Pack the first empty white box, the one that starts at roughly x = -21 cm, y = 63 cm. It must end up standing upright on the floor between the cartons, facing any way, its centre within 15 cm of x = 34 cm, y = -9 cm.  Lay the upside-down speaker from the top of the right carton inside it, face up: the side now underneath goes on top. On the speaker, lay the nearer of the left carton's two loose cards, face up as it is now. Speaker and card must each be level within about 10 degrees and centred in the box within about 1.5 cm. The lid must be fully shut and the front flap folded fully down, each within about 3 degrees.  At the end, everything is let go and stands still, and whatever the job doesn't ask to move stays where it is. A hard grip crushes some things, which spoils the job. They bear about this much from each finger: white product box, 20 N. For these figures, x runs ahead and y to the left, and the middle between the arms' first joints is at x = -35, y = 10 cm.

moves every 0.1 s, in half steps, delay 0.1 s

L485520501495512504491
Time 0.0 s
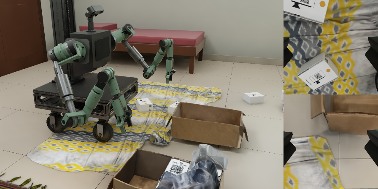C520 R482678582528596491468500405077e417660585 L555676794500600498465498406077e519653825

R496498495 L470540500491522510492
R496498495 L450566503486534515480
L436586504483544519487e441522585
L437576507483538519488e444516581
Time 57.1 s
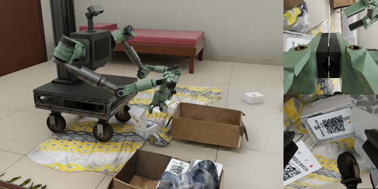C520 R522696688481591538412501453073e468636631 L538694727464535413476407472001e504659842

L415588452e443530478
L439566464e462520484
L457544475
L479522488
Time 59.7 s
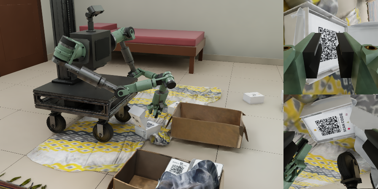C520 R522696688481591538412501453073e468636631 L525715726474552419459418461017e490664845

L514446540
L510464528
L505482513
L501496504
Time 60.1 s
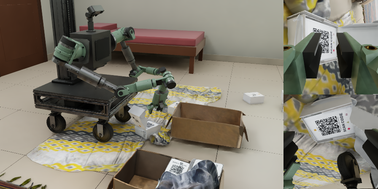C520 R522696688481591538412501453073e468636631 L528706732474552419458418461017e492661851

hold
hold
R484502480505508507490
R468506463512516515490
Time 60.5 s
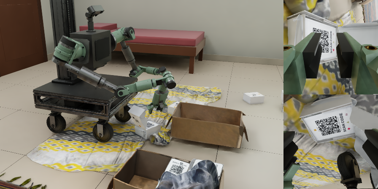C520 R521696687480590540411500454072e466638629 L528706732474552419458418461017e492661851

R456510448517522519475
R448508442521526522482
R446510436521526522474
R446510436521526522485
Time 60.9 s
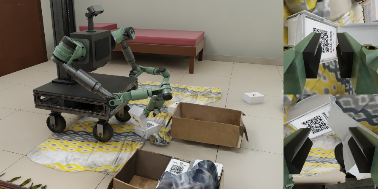C520 R512698676475581553406492468042e459646620 L528706732474552419458418461017e492661851

R442514444519526523474
R438516450519526523485
R428528483517522519484
R419540512514518516495
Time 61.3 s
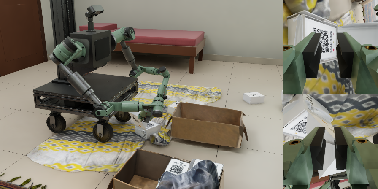C520 R500701665475568569403479485009e446655612 L528706732474552419458418461017e492661851

R438532541508510510493
R461522558
R499490564e497504527 L503504501497510492505
R527466565e528488526 L503508501494522483505
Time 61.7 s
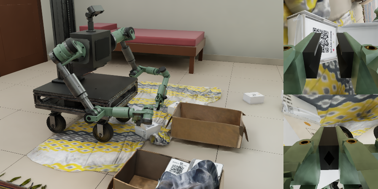C520 R489706673475563574404474490000e435662616 L528707732473552419457418462018e493661851

R540464560501498496500 L505512502493530475507
R546468558499498496500 L507514502494538470505
R545480556495496491500 L509514501494540470507
R546488558491494486500 L509514501491538469505
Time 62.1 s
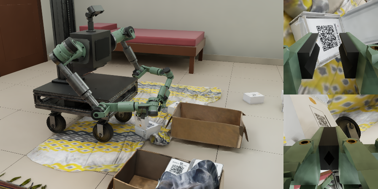C520 R498699688476565573403477489000e443658623 L529710733463555425431430483025e501659846

R548500557491496486500 L509514501491538469507
R549510559491494486500 L510514503493540468505
R547518560490494484500 L510516503493540468507
R546528558490494484500e530476519 L509514501491538469505
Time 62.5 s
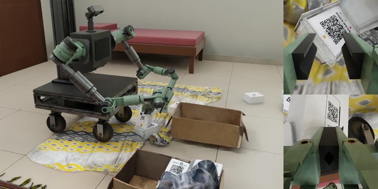C520 R509701700481572567402487486000e450653630 L531713733456560434415449511031e510656840

R542538553488494485500e529478517 L509514501491538469507
R539546550488494483500 L507516502493540468506
R531550546491494486500 L507516502493540468508
R525552540494496489500 L510514503493538468505
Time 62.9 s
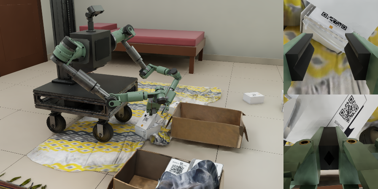C520 R516709710486578561402496483000e455650635 L532716734453567442412470536037e516653835

R520548531495498493500 L510516503494538470507
R515544524 L507518502492538471505
R512540517 L502534495493534473506
R508536512 L496550489493530475500
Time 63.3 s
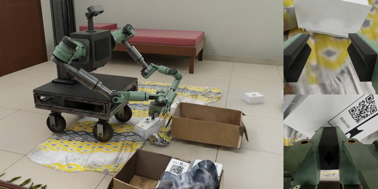C520 R520721716488581558402499482000e458646641 L533722735454576453424494565044e519651830

R507532508 L486558484497520484500
R505532507 L481560483500508494500
R503504497 L484552484
R500476487 L485544486
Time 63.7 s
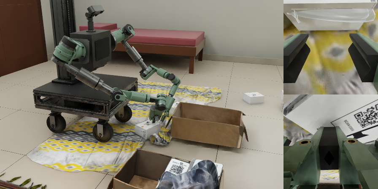C520 R522726717489581558402500481000e460644642 L531734731456579456430501572045e518653825

R498470482e496512472 L490522491
R500472483e498510471 L497504497
R500486489
R499498498
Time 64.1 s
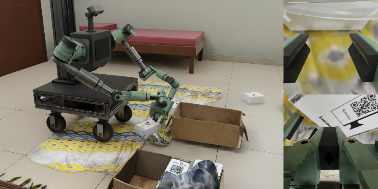C520 R522720715489581558402501481000e459645639 L529738730456579457431501572045e516654823

R500500500
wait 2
R494486483 L483508487
R489472468 L466516476
R474466445495498498514 L467512480503494501500
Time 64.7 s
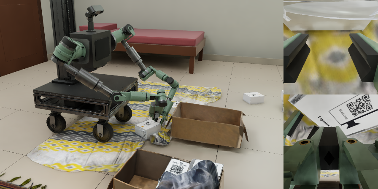C520 R520717712489581558402500481000e457647635 L526739728456579457430501572045e515655823

R462460429492498496509 L471504485505490502500
R456476429489498498522 L473502490508486506500
R454492436484496497514 L472502493511482507500
R452500443482496496526e473520454 L469500492511478507500
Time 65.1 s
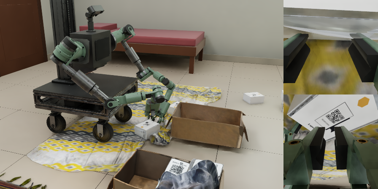C520 R513711699490585552402501479015e451653627 L522740726458580457424495565046e511658823

R453502446482498496518e475518454 L467500490512476509500
R455502446483498495527 L461502486515472512500
R455500446483496495518 L459500481516470516500
R461502455484496497522 L455498474515468518500
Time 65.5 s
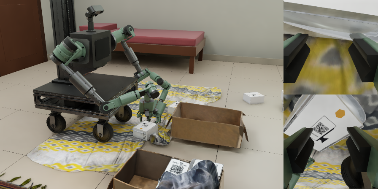C520 R503711688491591541403501477044e446657619 L514740723461581457413482546046e506661823

R468502465487498498513 L454498472515464518500
R483502481494500500509 L454500467514464521500
R496500495 L457500462512464523500
L462498458511462524500
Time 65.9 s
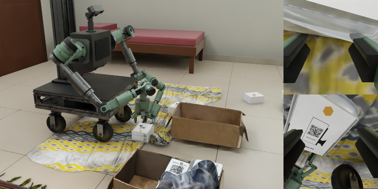C520 R497711682492594534403500475060e443659615 L503741716459580456409462515046e498665819

L464498453511462524500
L466498451507464525500
L469498449503464527500
L477498447501462527500
